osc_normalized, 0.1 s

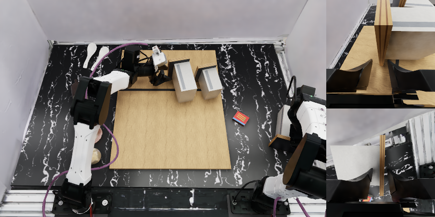R 199 -466 87, -16 -58 -80, -95 30 -3, 45. L 530 11 60, 27 -92 -27, -96 -24 -15, 50. Camera -185 28 953, 51 0 -86, 0 -100 0

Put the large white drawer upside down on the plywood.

[0.002, 0.000, 0.001, 0.000, 0.000, 0.000, 0.10, -0.006, 0.018, 0.012, -0.004, 0.006, 0.007, -0.18]
